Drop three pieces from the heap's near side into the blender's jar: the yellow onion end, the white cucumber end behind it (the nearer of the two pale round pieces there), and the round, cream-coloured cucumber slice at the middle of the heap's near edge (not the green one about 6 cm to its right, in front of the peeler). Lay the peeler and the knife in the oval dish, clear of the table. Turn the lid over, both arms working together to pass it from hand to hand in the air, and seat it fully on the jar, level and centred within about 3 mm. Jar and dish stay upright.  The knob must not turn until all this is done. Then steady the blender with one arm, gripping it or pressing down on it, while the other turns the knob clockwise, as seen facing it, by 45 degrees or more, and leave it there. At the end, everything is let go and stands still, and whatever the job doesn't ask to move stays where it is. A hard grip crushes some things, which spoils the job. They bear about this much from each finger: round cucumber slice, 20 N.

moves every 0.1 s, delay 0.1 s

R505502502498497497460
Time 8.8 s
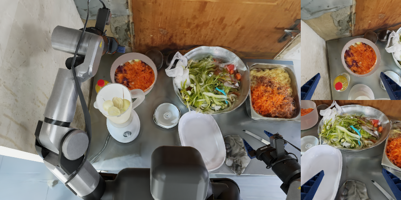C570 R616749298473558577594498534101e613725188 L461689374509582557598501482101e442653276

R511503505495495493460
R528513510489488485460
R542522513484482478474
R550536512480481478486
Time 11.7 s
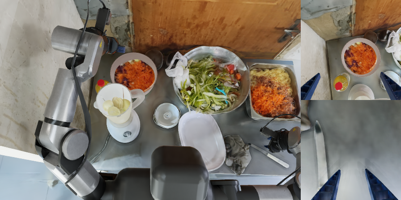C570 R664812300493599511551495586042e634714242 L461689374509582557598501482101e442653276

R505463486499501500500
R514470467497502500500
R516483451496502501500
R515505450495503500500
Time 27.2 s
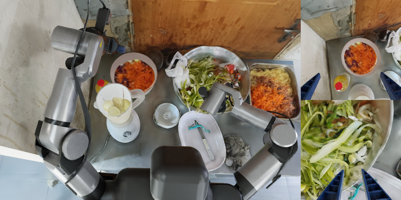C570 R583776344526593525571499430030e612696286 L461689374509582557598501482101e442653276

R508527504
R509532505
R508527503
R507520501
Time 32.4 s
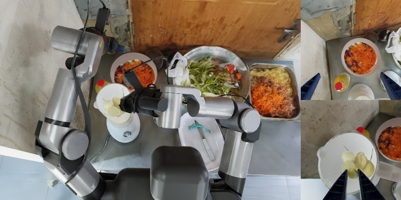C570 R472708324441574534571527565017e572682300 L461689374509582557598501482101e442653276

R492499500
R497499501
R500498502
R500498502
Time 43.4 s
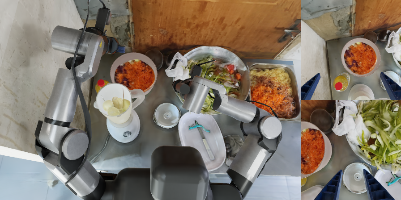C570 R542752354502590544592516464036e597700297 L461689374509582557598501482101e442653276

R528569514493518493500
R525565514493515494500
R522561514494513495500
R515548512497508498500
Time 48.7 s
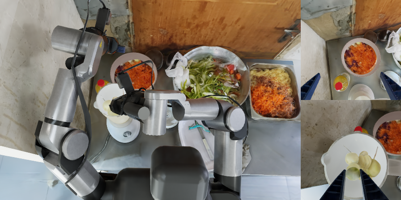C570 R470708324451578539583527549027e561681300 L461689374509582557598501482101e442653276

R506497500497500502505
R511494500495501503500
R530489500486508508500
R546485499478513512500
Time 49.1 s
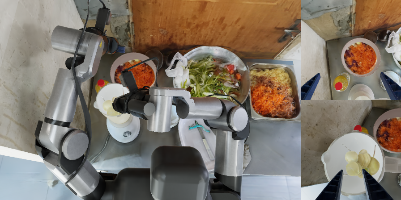C570 R475705323448579533583536543033e567683300 L461689374509582557598501482101e442653276

R554495501475522512500
R552508499473529511500
R544525498475534506500
R537536499477536501500
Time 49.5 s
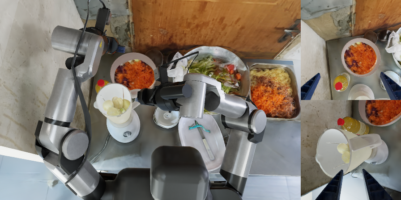C570 R495707323447581525582557490033e582687300 L461689374509582557598501482101e442653276

R528548496479536496500
R523554496480538494500e510501497
R518561495482538492500e502500499
R516564495484539490500
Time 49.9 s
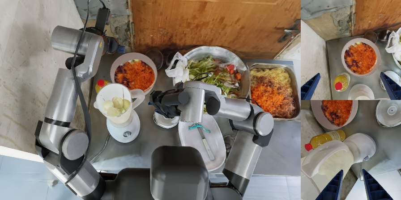C570 R505728321466591524561540432033e587691299 L461689374509582557598501482101e442653276

R516568493487537491500
R517572492490534492500
R520574491495529493500
R522574489499525494500
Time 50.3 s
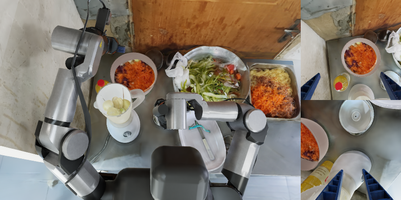C570 R512756320488596523520525405033e585697301 L461689374509582557598501482101e442653276

R524573487506519494500
R526573486510514494500e497527503
R526568484514506494500
R527562485517501493500
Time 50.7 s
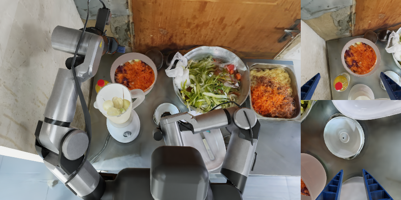C570 R521783318501591541499541409033e584708302 L461689374509582557598501482101e442653276

R520545485513498494500
R513530487507497496500
R506513494503498499500e494502501
R503505495e496495501
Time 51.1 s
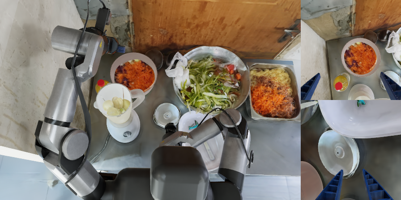C570 R527796314505585553503553415033e581716303 L461689374509582557598501482101e442653276

hold
hold
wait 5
R500510506
R501520512
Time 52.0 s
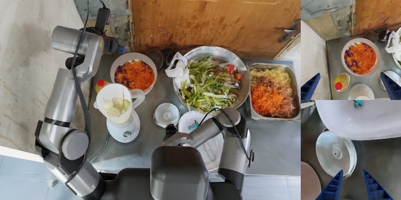C570 R526797315504585553504553415033e580716303 L461689374509582557598501482101e442653276

R503529517
R503532519
R503526515
R502518510
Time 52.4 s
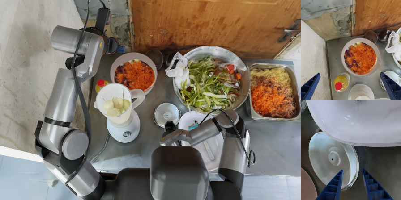C570 R527808321504585553504553415033e581720302 L461689374509582557598501482101e442653276

R500511505
R501507503e504514496
R500503501e505512496
R501502500
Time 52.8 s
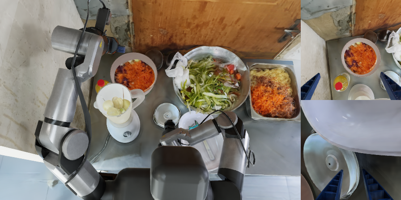C570 R527811323504585553504553415033e582723301 L461689374509582557598501482101e442653276

hold
hold
hold
R500500501500500499467
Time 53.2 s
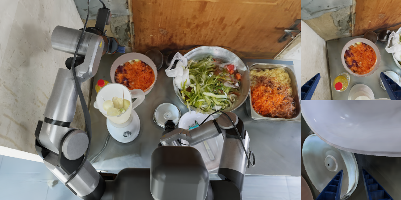C570 R527811323504585553504553415033e582724301 L461689374509582557598501482101e442653276

R500500501500500499467
R499500500500500500481
R500500500500500500481
R500500500500500500481
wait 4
R498495501 L504500498501501500460
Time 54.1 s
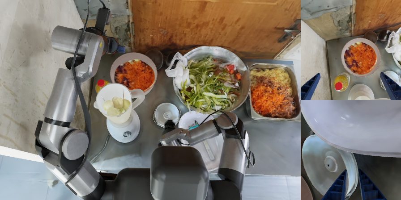C570 R527811323505585553504553415020e582723301 L461689374509582557598501482101e442652276

R497490502 L508501497501502501460
R492471508501498502490 L519503491502504502460
R488455512502496503490 L529505487503506503475
R489445525505489509490 L530510483502506502488
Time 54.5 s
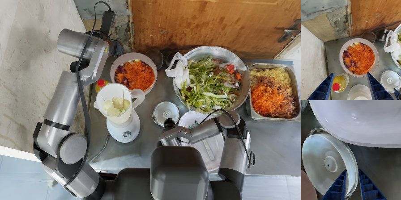C570 R525801325502585553505553415020e587718300 L468690371511580558597504477046e442651273

R493443533507482513490e555468482 L526515483500504501500
R502445540512479514490e568475468 L518517486497501499500
R502449541515478516490 L512515488496499497500
R500447539519480514490 L511510490497499495500e491502499
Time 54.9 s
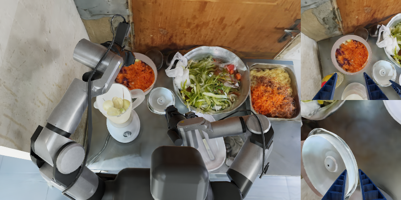C570 R521779339467573560518567428020e605708292 L476697365513582556597502474044e441649269

R496441539524482512490 L512504491498500494500e489503499
R490440536527484511490e524507476 L515500491499502494500
R490441534527486511490e517517483 L515499491499502494500
R487443531526487511490 L515496492500501493500
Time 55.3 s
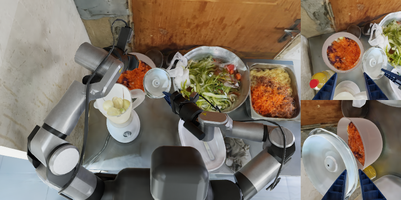C570 R516754354440539569519592464020e617708282 L482698362520582554596494473044e438649268

R487442532527488510490 L515495492500501493500
R487449528524490509490 L514495492500502495500
R489456525521492508490 L513495493500502495500
R492471516514495506490 L509496496500501496500
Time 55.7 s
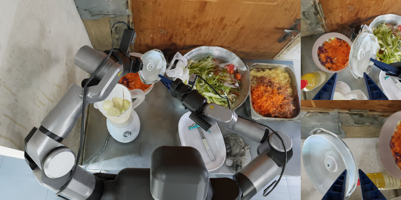C570 R510731365425506566510599503020e617718281 L487696359528580554595486472044e436649267

R496483511507498504490 L505497498
R498493504503499502490 L502499499
R500497502
hold
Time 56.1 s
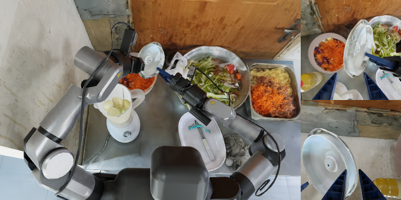C570 R509727368424498565506599510020e615725281 L488696358529579553595484471044e436649266

hold
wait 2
L503508506
L506518512
L508528516498500499500
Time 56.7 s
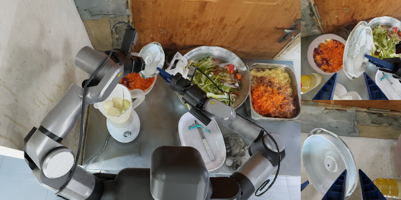C570 R509727368424498565506599510020e615725281 L489698361530579554594484471044e436650268

L508531519
L506525516
L504518510
L503509506499500500500
